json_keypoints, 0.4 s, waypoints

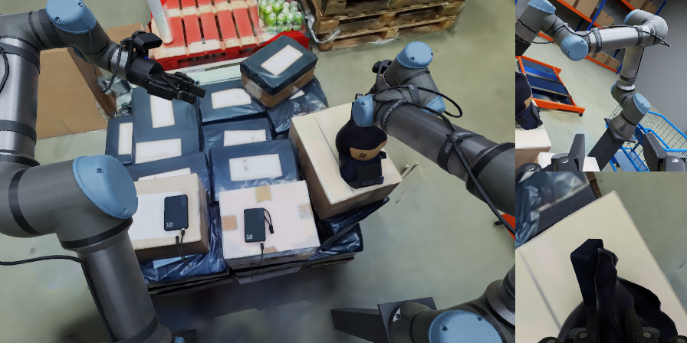R 694 -434 351, 19 1 -98, -30 -95 -7, 27. L 612 121 612, -50 -85 -13, -76 36 54, 54. Camera 125 25 1161, 43 -5 -90, -12 -99 0
{"right": {"points": [671.0, -435.0, 469.0, 701.1, -411.8, 352.7, 686.7, -456.6, 349.6]}, "left": {"points": [672.1, 223.6, 628.0, 583.9, 134.3, 632.2, 639.8, 107.7, 592.0]}}

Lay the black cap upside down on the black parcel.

{"right": {"points": [521.2, -439.1, 559.1, 601.0, -427.1, 469.7, 596.4, -446.1, 465.3]}, "left": {"points": [672.0, 223.6, 627.9, 583.6, 134.5, 632.5, 640.0, 107.6, 591.8]}}
